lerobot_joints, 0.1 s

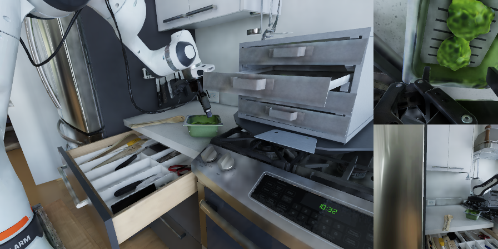R joints -5 21 10 -102 -21 135 59, 700 12 94, 21 -19 -96, 66 75 0, 75. Camera 60 -500 339, 66 67 -33, 69 -72 -7
{"j1.pos": -4.8, "j2.pos": 21.2, "j3.pos": 9.7, "j4.pos": -102.1, "j5.pos": -21.1, "j6.pos": 134.8, "j7.pos": 58.5, "grip.pos": 85}

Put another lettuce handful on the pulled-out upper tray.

{"j1.pos": -4.7, "j2.pos": 21.7, "j3.pos": 9.7, "j4.pos": -101.6, "j5.pos": -21.6, "j6.pos": 134.8, "j7.pos": 59.1, "grip.pos": 85}
